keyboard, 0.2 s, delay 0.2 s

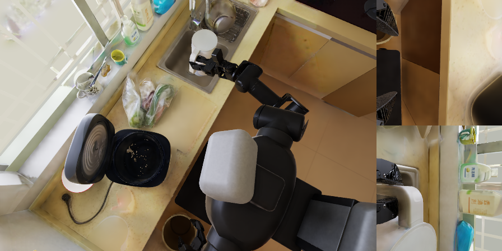R 20 925 627, -77 37 52, 54 -5 84, 21. L -19 1031 -246, -45 79 42, 55 -13 82, 92. Camera 1050, 0 97 26, 100 0 0

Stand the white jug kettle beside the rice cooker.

R> a9 r36 s11 i1 q6 j1 x21
